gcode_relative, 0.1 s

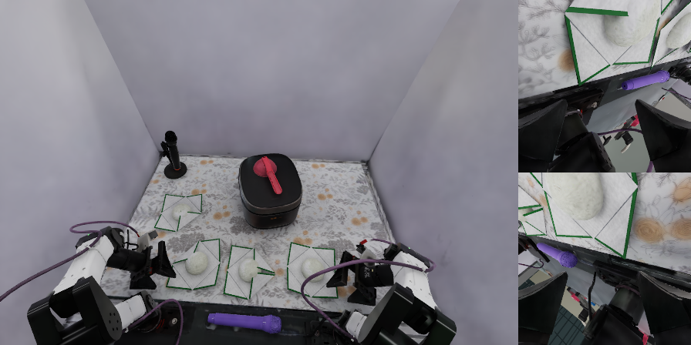R 117 -300 80, 11 55 -83, -27 -78 -56, 91. L 106 285 82, 11 -54 -83, 29 -79 55, 92. Camera -72 -45 850, 66 4 -75, 7 -100 1

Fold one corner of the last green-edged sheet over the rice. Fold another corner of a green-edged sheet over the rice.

T1 G91 G1 X3.8 Y2.3 Z-10.2 A-0.2 B-0.5 C0.0 S92.0
T2 G91 G1 X4.0 Y-0.1 Z-10.5 A0.3 B-0.7 C0.1 S92.0
